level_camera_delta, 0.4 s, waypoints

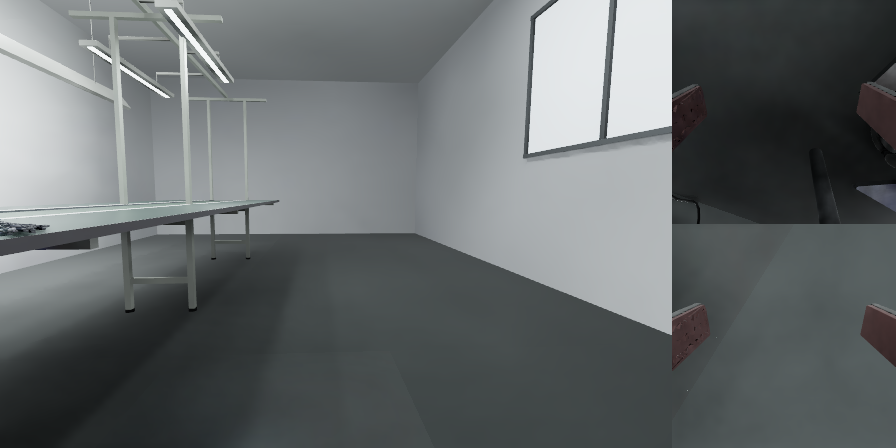R 418 498 283, -4 97 24, 79 -11 60, 94. L -182 587 291, -10 100 -2, 60 4 -80, 94. Base. Head 0 4. Camera 70, 0 9 100, 100 0 0

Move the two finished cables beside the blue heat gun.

R500500500 L500500500500500500500 B506482477
